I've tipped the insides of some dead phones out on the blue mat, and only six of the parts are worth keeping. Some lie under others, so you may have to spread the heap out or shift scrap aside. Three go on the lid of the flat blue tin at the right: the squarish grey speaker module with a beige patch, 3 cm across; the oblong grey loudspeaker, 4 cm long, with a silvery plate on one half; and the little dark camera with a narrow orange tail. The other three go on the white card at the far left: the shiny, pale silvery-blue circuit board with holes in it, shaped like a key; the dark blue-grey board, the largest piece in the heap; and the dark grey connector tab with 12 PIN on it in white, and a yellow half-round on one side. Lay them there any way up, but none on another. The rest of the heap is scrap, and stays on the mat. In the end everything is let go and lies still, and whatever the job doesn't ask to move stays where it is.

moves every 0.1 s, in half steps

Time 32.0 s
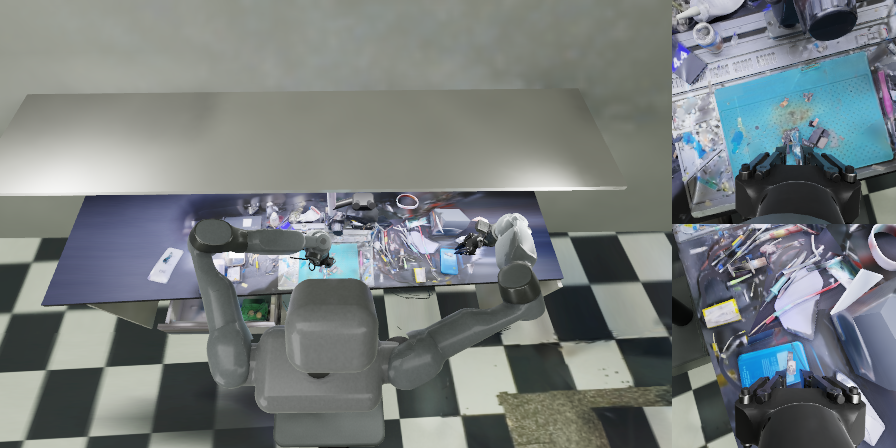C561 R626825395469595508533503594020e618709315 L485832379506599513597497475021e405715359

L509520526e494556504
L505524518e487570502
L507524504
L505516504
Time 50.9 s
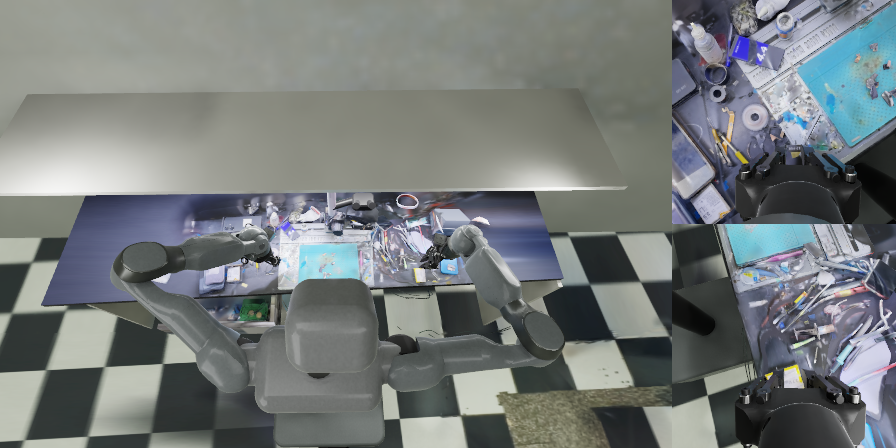C561 R583818377474596505525502597027e627720289 L433821379513598514582497443023e373692327

R396498492498490499500 L360498503501496503490
R398500490498490499500 L360498503502494501490
R400502491501492498500 L363498502e471484438
R398502490501492498500 L362498504e479486447
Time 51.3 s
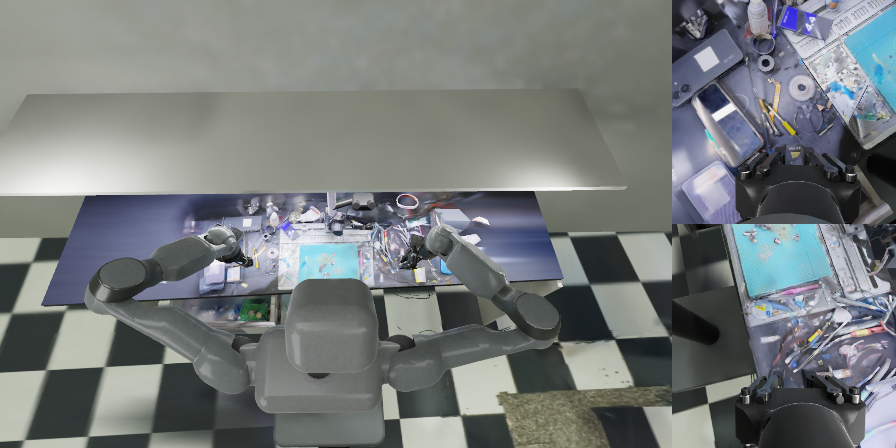C561 R563818376473596504521502598027e624712300 L406821379513598515583497444023e366689314

R397500488498492499500 L359498507
R396500490498490499500 L359498507499494502490
R396502490499490497500 L361498508499494502490
R396504490499492497500 L361496508e499490485
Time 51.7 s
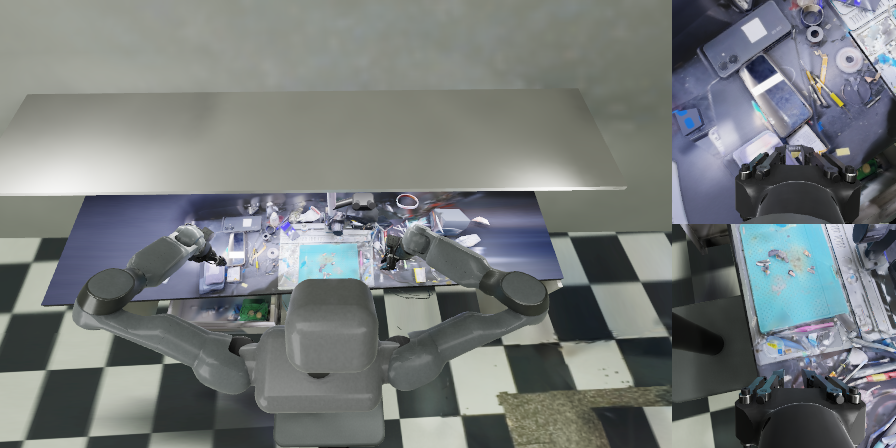C561 R543818375473596503517502599027e618705313 L379821379513598514584497445023e362689306

R396506490500492500500e442456582 L358498505e499494489
R397508488500490500500e435454584 L353498505501496503490
R403514488499490496500 L357502507502494501490
R399516488499490497500 L356508504
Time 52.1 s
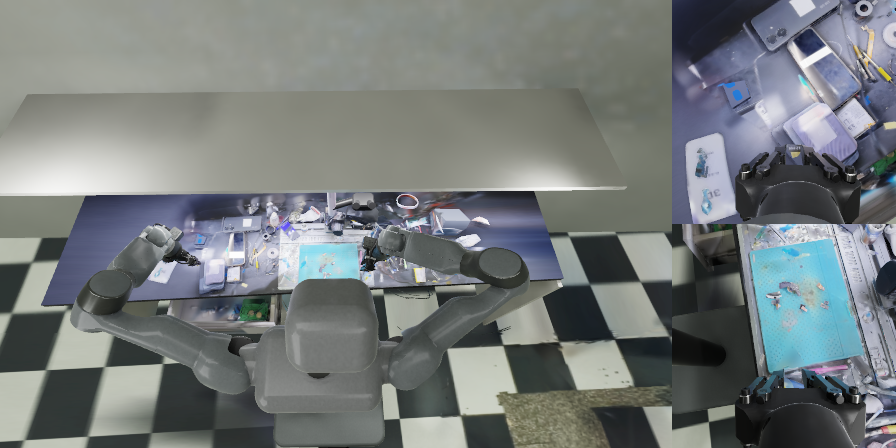C561 R523820374473596502513502599027e606699329 L352821380513598515584497446023e361691306

R397522488498490499500 L356516502e472558495
R400528491500492500500e410482583 L356522502e468574496
R410530492501492498500e405476574 L376528506502494501490
R427532491499490496500 L388528508503494503490
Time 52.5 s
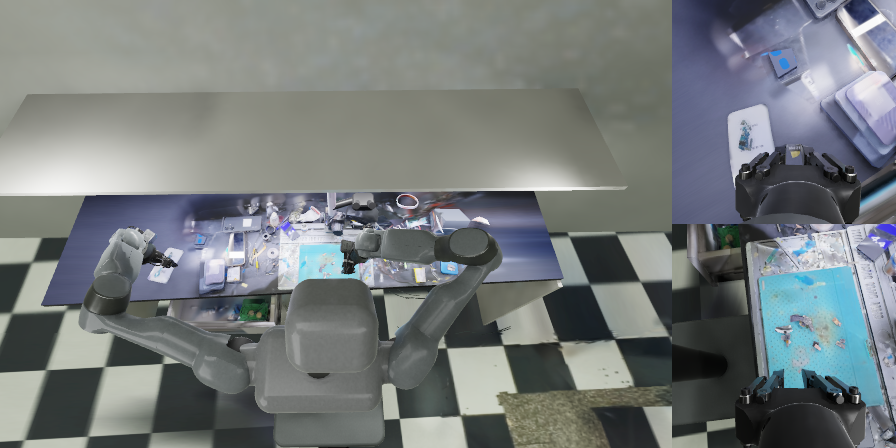C561 R504825373473596500508502600027e591697343 L327827380513598515585497447023e356703307

R441528494499492497500 L413528504e493554523
R451524495e434488536 L429526500e495552522
R468516496500496500500e440474525 L457518503
R485512500503494499500 L470510503
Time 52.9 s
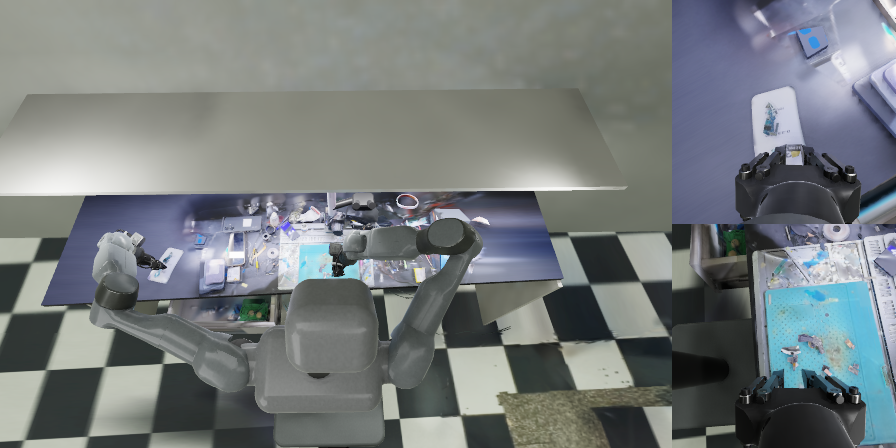C561 R496829372473596499505503600027e580696349 L315832380512598516586498449023e356711311

R495504503 L488502505
Re484488503 L495498503
Re487488502 L501498504
L501498504
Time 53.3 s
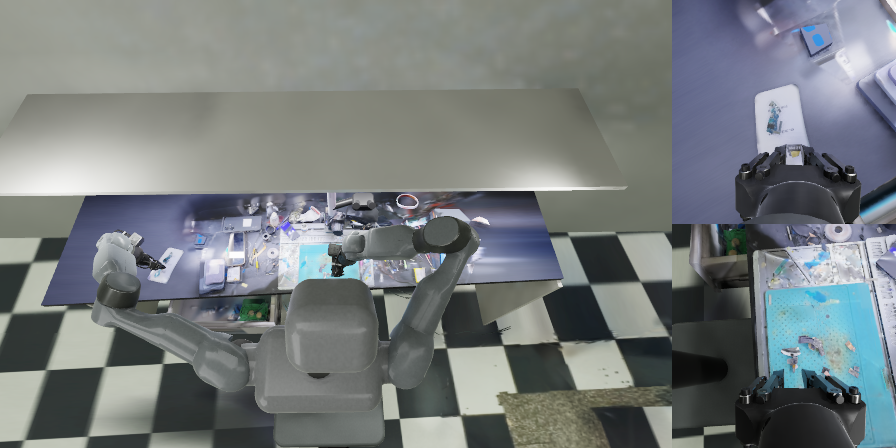C561 R495829372473596499504502600027e577694350 L314832380511598516586498449023e356712312

L501498503
L501498503
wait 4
R489508501 L504512508
R477514499 L506524514
R477522499e450492518 L505530512
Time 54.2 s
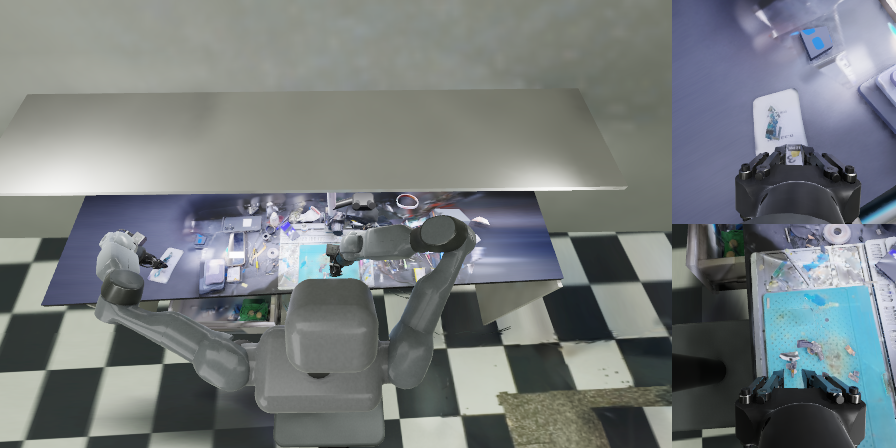C561 R492831373472596499505502600027e575695351 L315835382512598516586498448023e357714315

R484526497e448488517 L499528508
R499524502 L499524504
R500518500 L499520502
R500514500 L497512501
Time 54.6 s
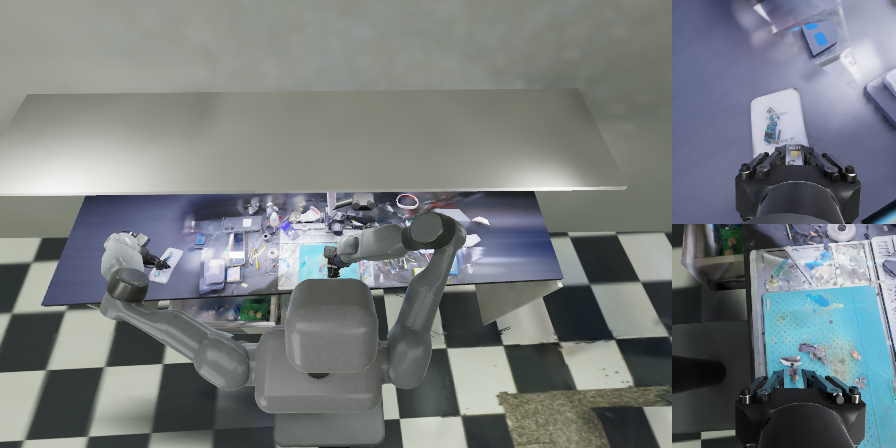C561 R491834372473596499504502600027e569694353 L315839383512598516586498448023e358717317

R500510500e480494504 L497508501
R500506500501500498484e482492503 L497502501500500500514
R503502503501500498484 L500502500500500500508
R501500503500500500489 L500500500500500500506
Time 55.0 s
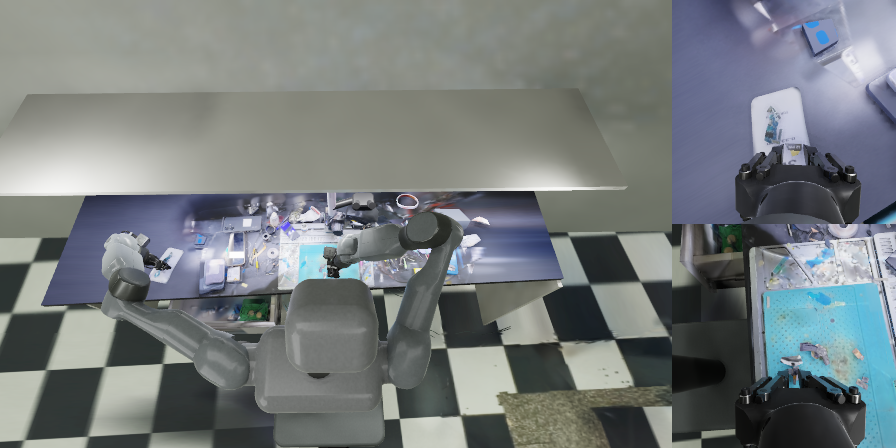C561 R491835372474596499504502600015e567693354 L315840383512598516586498448031e358717317

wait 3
R500496500500500500506 L500496500
R500494500 L500492500
R500484500 L497470495500500500530
R498478499 L495456490498500499530
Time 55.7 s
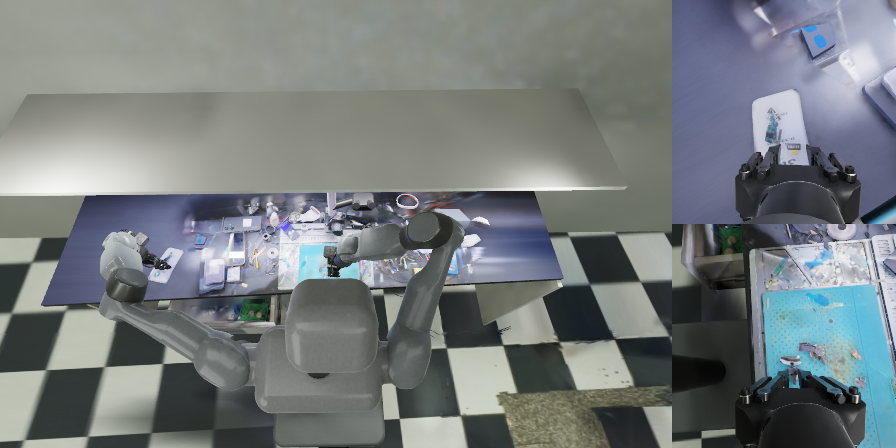C561 R491834373474596499504502600015e567692353 L315836383512598516585498448046e357715316

R498478499e492476491 L494460492500498500522
R498482499e490478493 L494472487500498500506e487490469
R503486499 L492478480e488494467
R501488498 L494480486
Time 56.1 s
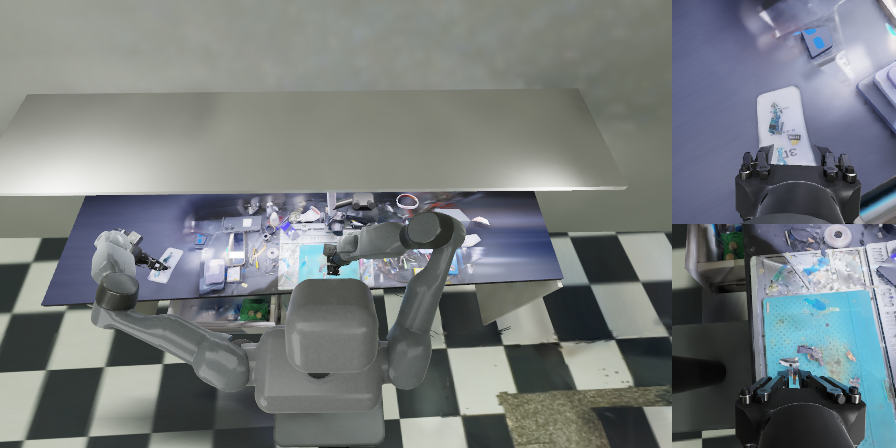C561 R491830373473596499504502600015e566689352 L313830381511598516586498449060e355712311

R501492496 L495484490
R501494496 L495490488
R501494496 L495492488
R501494498 L495492488
